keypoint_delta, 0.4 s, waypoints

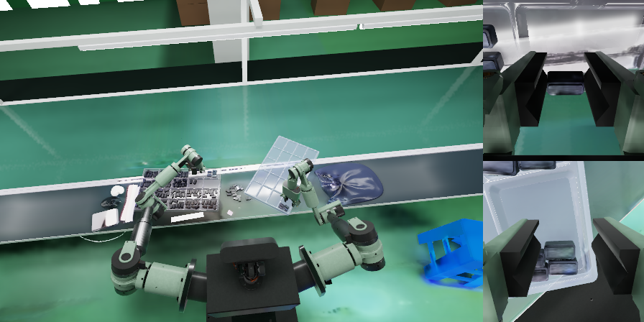R 241 1306 607, 9 100 3, 78 -5 -63, 37. L -303 1316 830, 0 97 23, -100 -1 1, 25. Camera 1361, -2 83 56, 100 3 0

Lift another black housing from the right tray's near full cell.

R497514500498500503504500497 L500514503509500502500499501
